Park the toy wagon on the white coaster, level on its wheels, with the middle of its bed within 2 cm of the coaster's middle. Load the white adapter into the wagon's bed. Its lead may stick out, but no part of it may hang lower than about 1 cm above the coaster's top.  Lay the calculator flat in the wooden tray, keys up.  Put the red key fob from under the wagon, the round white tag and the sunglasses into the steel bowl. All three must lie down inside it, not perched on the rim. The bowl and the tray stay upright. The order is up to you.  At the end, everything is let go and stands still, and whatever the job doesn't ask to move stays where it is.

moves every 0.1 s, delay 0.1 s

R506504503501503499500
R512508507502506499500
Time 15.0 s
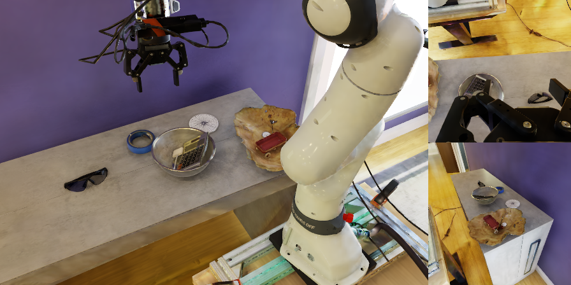C544 R467665465505595468408492461087e556576414

R530520516504514497500
R546530525506521496500
R564539532508528495500
R574543534510532494500
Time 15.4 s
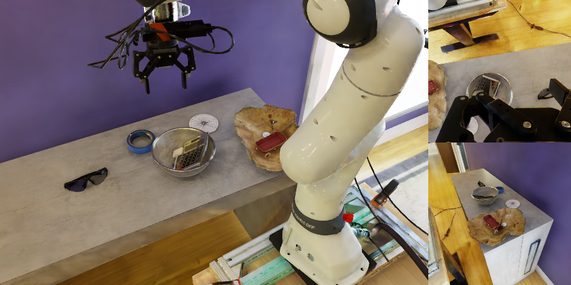C544 R473671470504595469404495473087e557576413

R579545533511534494500
R580545531512535494500
R579545530512535494500
R578545530512535493500
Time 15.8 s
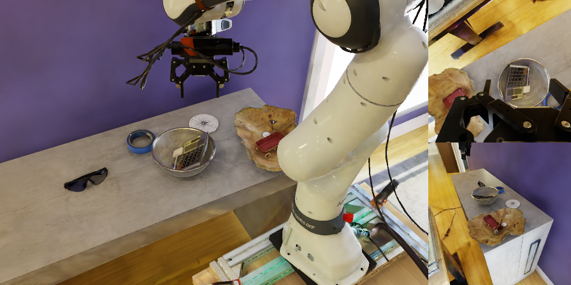C544 R497687484501598478401503510087e561576409

R576546530511535493500
R574547530511535494500
R573549530510534495500
R571551531509533497500
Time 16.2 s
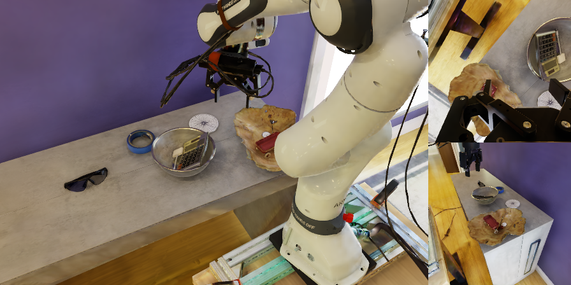C544 R519701494500599488411506544087e561576409

R567552530508532498500
R564553530507531498500
R555548526506527498500
R546542522505523498500
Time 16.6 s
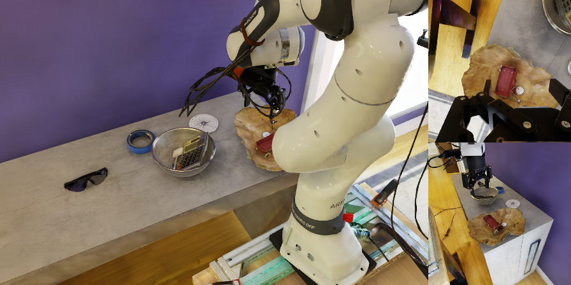C544 R536714502499600496426502568087e560576415

R532531516503516498500
R522521511502512499500
R513511506501507499500
R507504504501504499500
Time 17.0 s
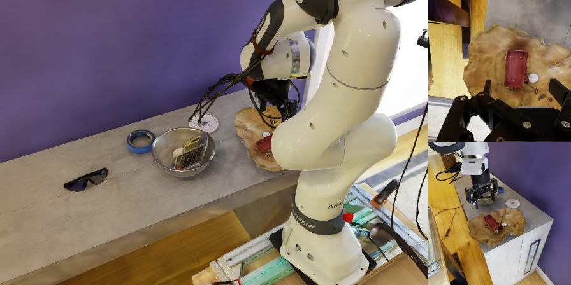C544 R546724507499600499439500579087e559576425

R504500503
R504499503
R504499503
R504499502
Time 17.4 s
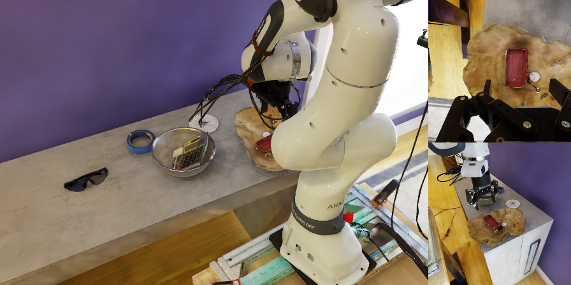C544 R546725507499600499440500580087e558576427

R503499502
R502499501
hold
hold
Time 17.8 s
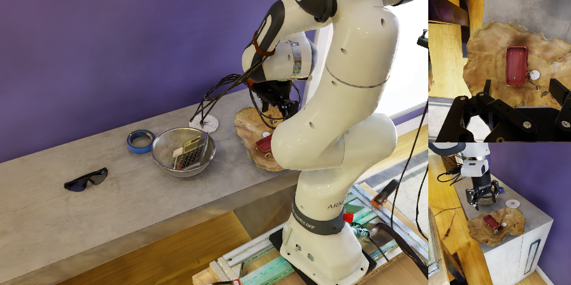C544 R547724508500600500441500581087e559576427

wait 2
R500511502500500500491
R499522503500501500491
R499537505500502500494
R498548505
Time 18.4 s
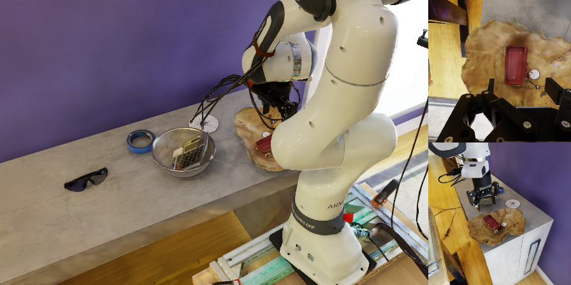C544 R547726509500600501441499581078e558577430

R498547505
R498545505
R497539506499501500500
R497530505
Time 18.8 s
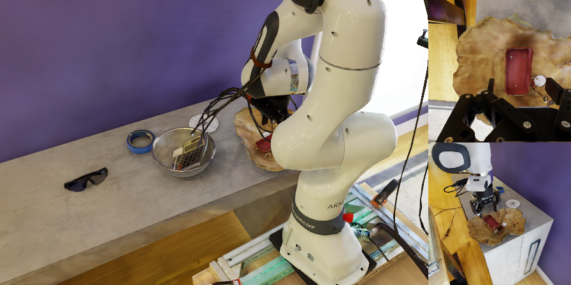C544 R547738509500600501442499582078e556581442

R497526504
R497522503
R497519502
R498514501
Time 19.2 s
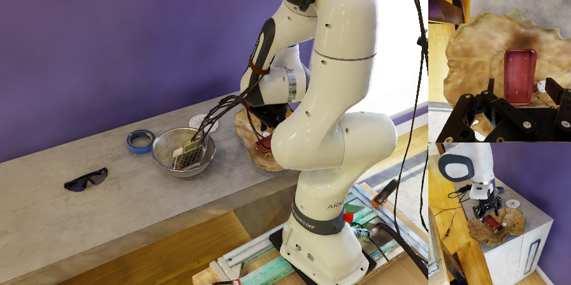C544 R547745510500600501443500582078e555584451

R498512500
R498511500
R498511500
R498512500
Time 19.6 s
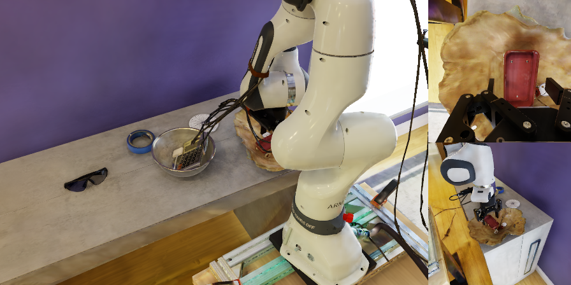C544 R547749510500600500443500582078e555587455

R498513500
R498511500
R498508499
R498505499
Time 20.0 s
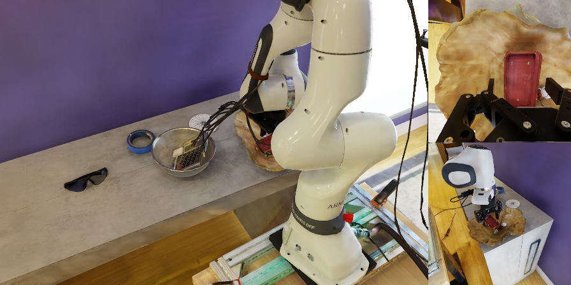C544 R547751510500600500443500582078e554588457

R498503499
R498502499
R498502499
R498502499
R498502499
R498501500
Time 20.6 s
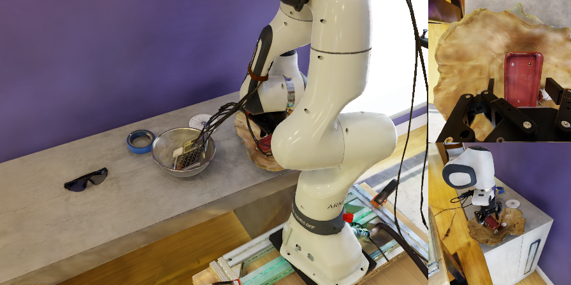C544 R547752510500600500443500582078e554588458

R498501500
R498500500
R498500500
hold
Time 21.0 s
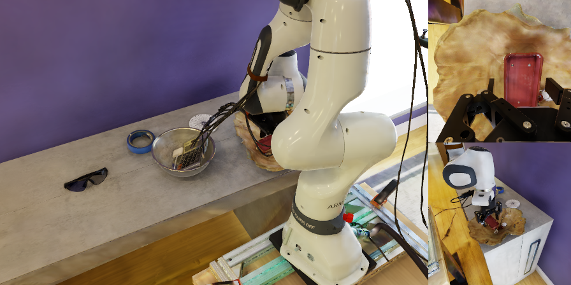C544 R547752510500600500443500582078e554589458

hold
hold
hold
R500500500500500500460
R500500500500500500460
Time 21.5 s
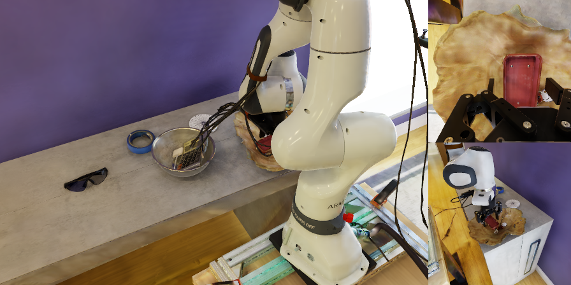C544 R546752510500600500443500582077e554589458

R500500500500500500460
R500500500500500500460
R500500500500500500460
R500500500500500500460
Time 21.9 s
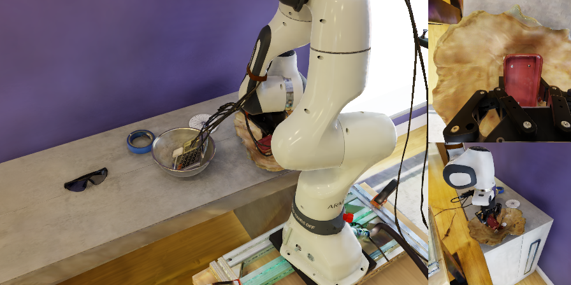C544 R546752510500600500443500582052e554589458

R500500500500500500460
R500500500500500500460
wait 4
R500494500
R500488500
R498472501
R495457502
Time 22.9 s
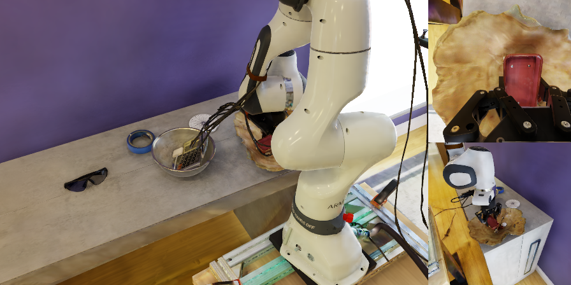C544 R546752511500600501443500582051e554588457

R485448507499498500490
R476444512499496500490
R461453520499493500490
R450464526499491500490
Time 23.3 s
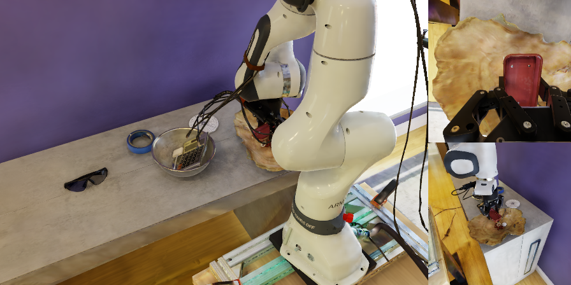C544 R540740516499600501439499579051e553584450

R439478532499490499490
R434488537498489499490
R432497541498489498490
R432504545498488497490
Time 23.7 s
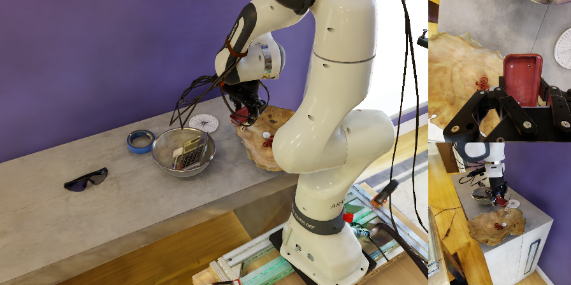C544 R519732525497600502429497571051e549585449

R436510546498489497490
R438513546498489497490
R448514542498491497490
R457513537498493496490
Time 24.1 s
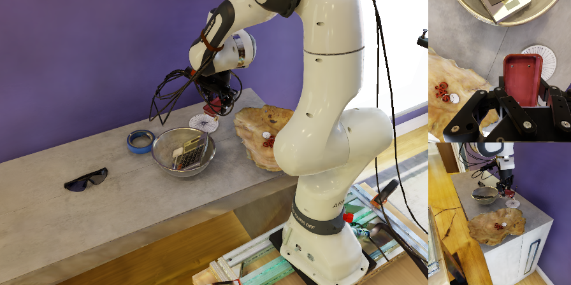C544 R498734537497600502421496561051e542591458

R472511529498495496490
R483508522498497496490
R495504515499499496490
R502501509499500496490
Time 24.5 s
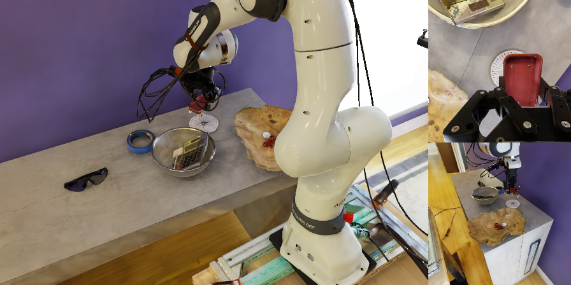C544 R489737543497600501418497557051e537597464

R506499505499500496490
R508498503499501497490
R508498502499501497490
R508498502499501497490
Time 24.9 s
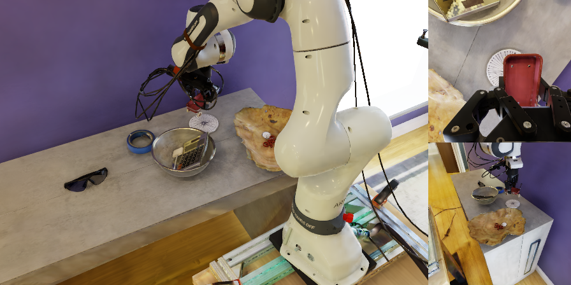C544 R488737544497600500417498556051e537598465

R508498502500501497490
R507499502
R505499501
R503500500
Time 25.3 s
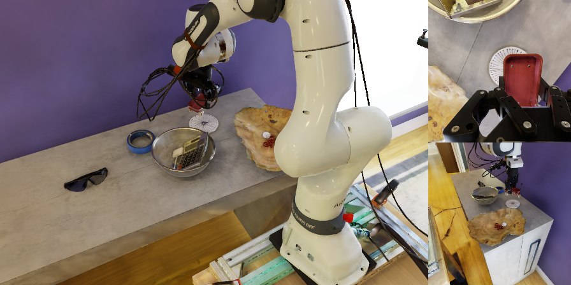C544 R490737544500600500418500557051e537598465

hold
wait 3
R500505499
R499511498
R499521497
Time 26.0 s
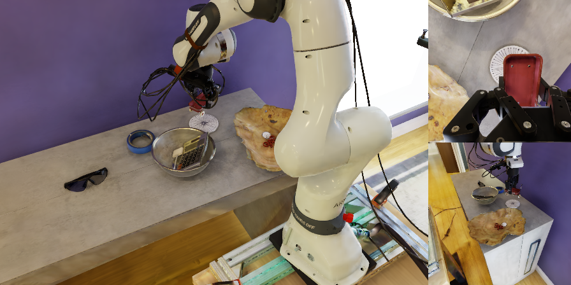C544 R490738544500600500418500557051e537599466

R498531496
R497536497
R496537500
R496532502
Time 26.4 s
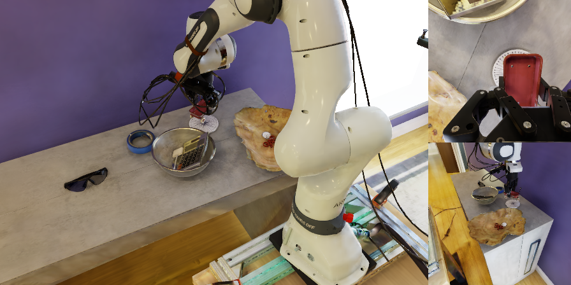C544 R491744543501600498418502557051e536601468

R495527504
R495519505
R495513506
R495508506
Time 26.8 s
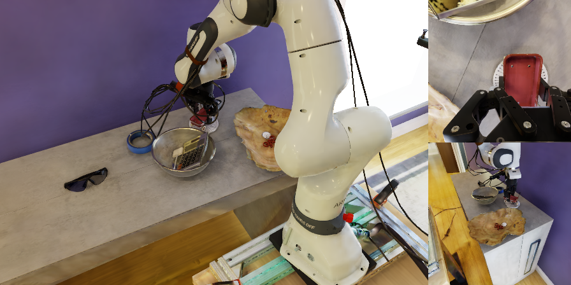C544 R491752542501600498418502557051e534605471

R495505506
R495503505
R495503505
R496503503
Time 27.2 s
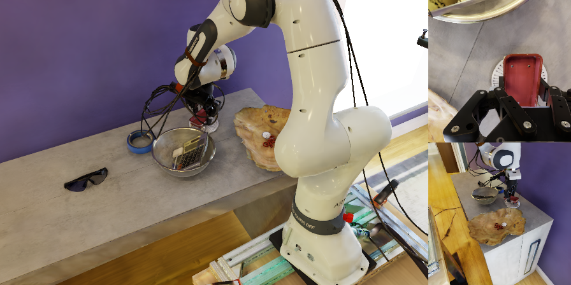C544 R490752543500600499418501557051e534606472

R498503502
R499502501
hold
hold
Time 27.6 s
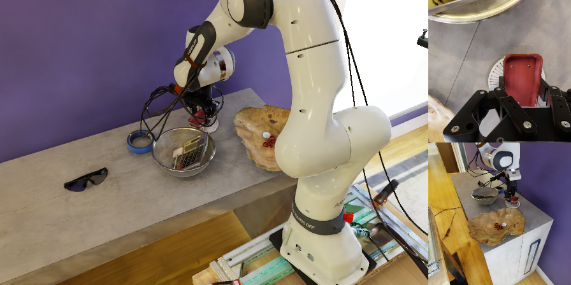C544 R490753543500600500418500557051e533606472

hold
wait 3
R500499499499500500519
R500499499499500500519
R500498499499500500519
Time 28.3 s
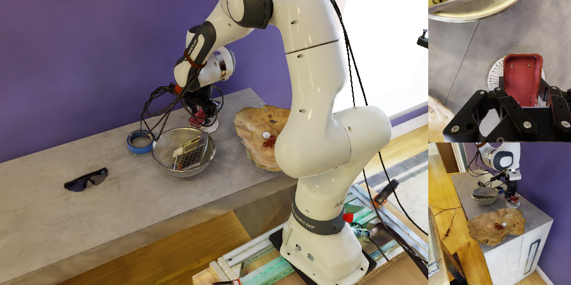C544 R490753543500600501418500557055e533607472

R501497499499500500512
R501491498
R501485498
R507471495
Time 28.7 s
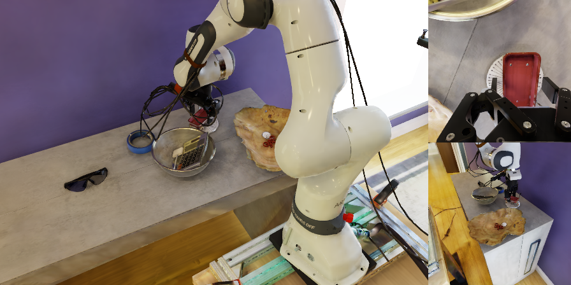C544 R489753544500600501418499557070e533606471

R514458491
R533454482498497500500
R552455472498495500500
R571464460498493500500
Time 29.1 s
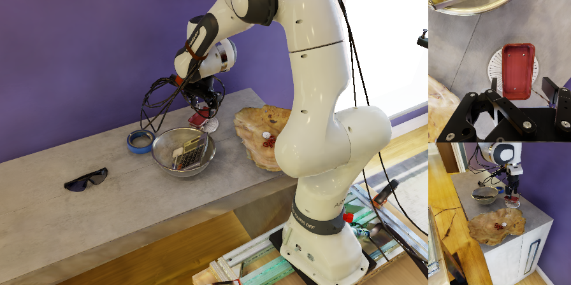C544 R494743545500600502417499556070e537600467

R583472452497492500500
R587478449498491501500
R586481449499490502500
R582484451500490502500
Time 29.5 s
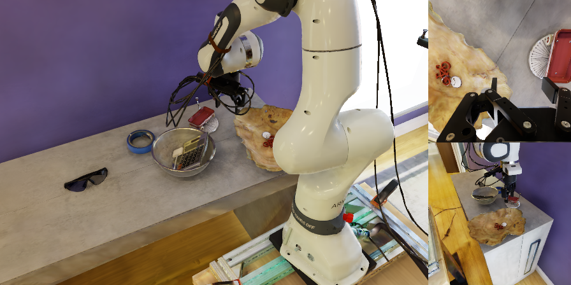C544 R515738536502600499414502551070e546591460

R579486453501491502500
R567488459501492502500
R557490464502493502500
R539491472502494502500
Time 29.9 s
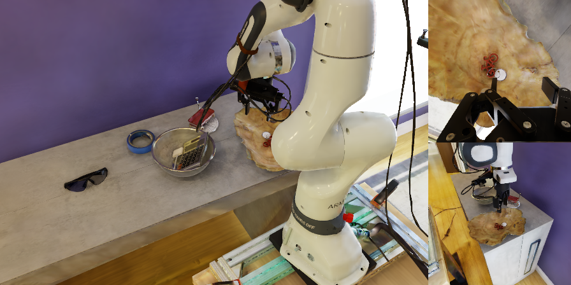C544 R541736525501600498410502544070e554585451

R526492479502495501500
R513493486502496501500
R506493491502497501500
R503494494501498501500
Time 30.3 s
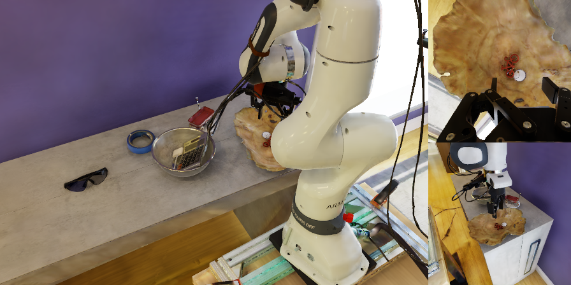C544 R546736521501600499409502542070e556583448

R503494495
R503494496
R503494496
R502495496
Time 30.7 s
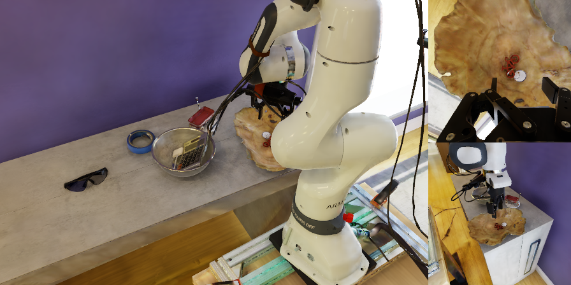C544 R547735520501600499409501541070e557582447

R502496497
R501497498
hold
hold
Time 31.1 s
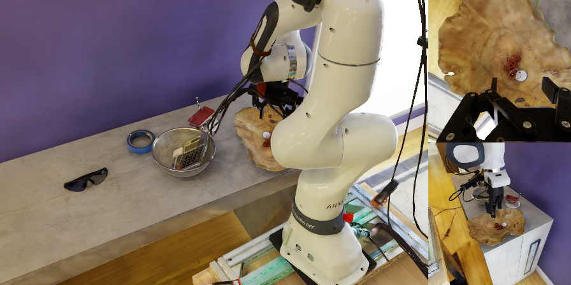C544 R547734519500600499409501540070e557582445

R498501501
R498502501
R498502501
R498502501
R499502501
R500502501
R500502501
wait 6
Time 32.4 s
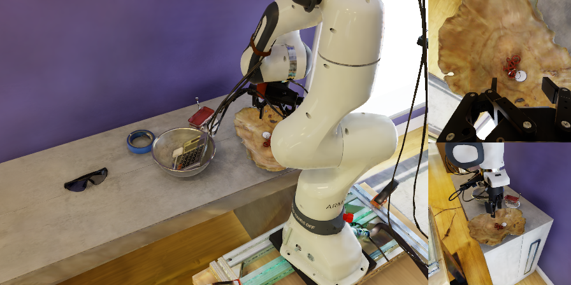C544 R547734519500600499408500540070e557581445

hold
hold
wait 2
R499509500500505501476
R498518497500509503476
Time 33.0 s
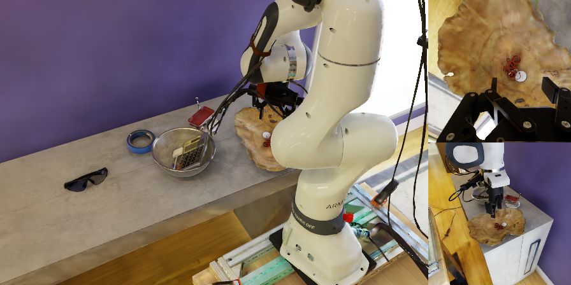C544 R547734519500600500409500541069e557582446

R496533494500515504480
R496542491500519505490
R497537491499516503500
R498535492499513503500
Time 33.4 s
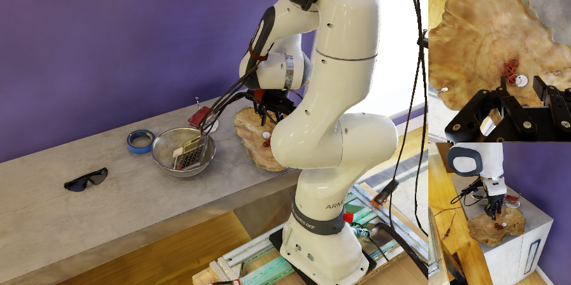C544 R546742519496600500415496553046e556585451

R499529494500511502500
R499521497500508502500
R499518498500505501500
R499516500
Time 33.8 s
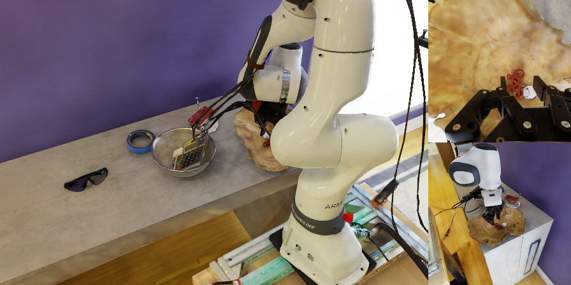C544 R546751516493600501422494562046e557589460

R498512501
R498511501
R498510501
R499510501
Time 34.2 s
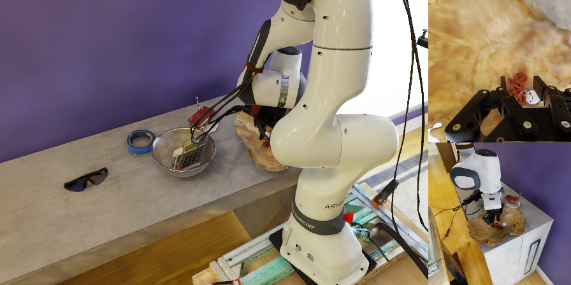C544 R545754516493600501422494562046e557591463

R499509501
R500510501
R500510500
R500508500
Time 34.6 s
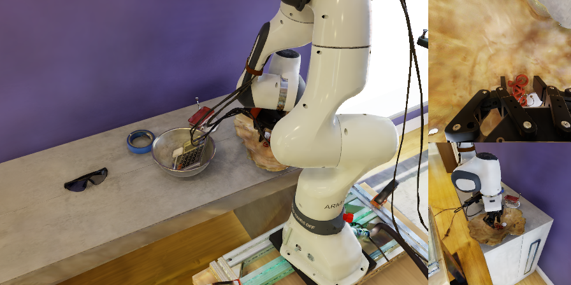C544 R545757517493600501422494563046e557593465

R500505500
R500503500
R500503500
R500503500
R500503500
R500503500
R500503500
R500503500500500500460
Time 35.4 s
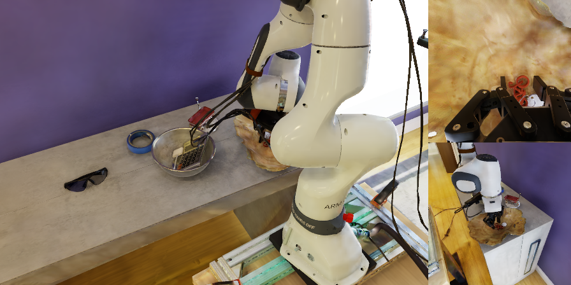C544 R545758517493600501422494563046e557594466

R500503500500500500460
R501504499499500500460
R502503497499500500467
R502503497499500500468
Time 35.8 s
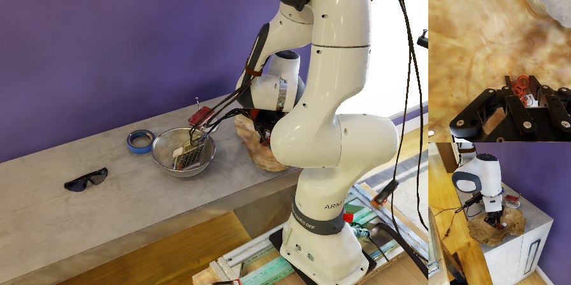C544 R544757517493600502422493563033e557594466

R502503497499500500468
R502503497
R502503497
R502503497
R502503497
R501496497
R501490497
R499473497
R497457496
R488447494500486499490
R480441492502471498490
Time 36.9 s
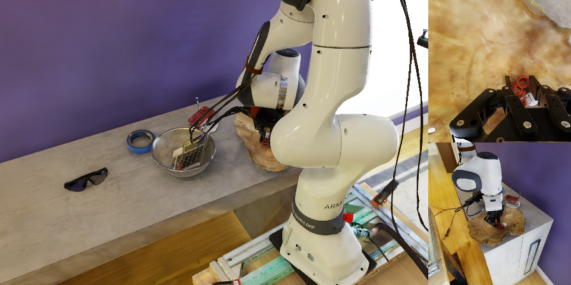C544 R544755518492600501422493562033e557592463

R471447486504457497490
R465456481505448496490
R462465478506444496490
R461470478506442495490
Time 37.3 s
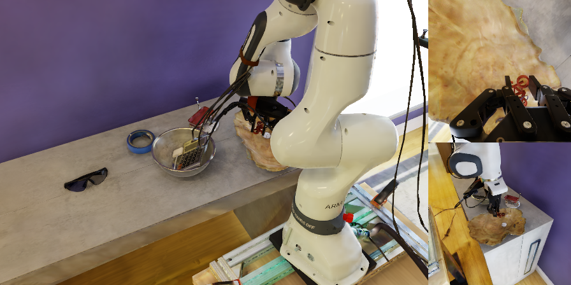C544 R535743518493600502404492527033e555586453

R462472479506442495490
R463472481506442495490
R464472483506442495490
R465472484506441495490
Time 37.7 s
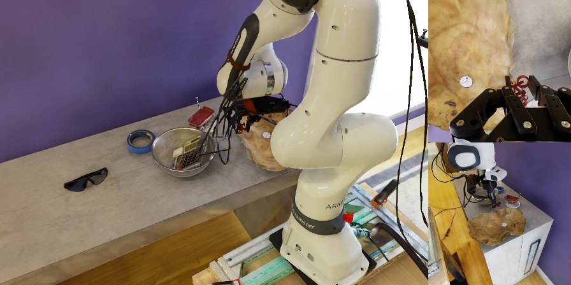C544 R521739514493600505405494471033e552583448

R466472484507441494490
R466472484507441494490
R465474485507441494490
R465475486507441494490
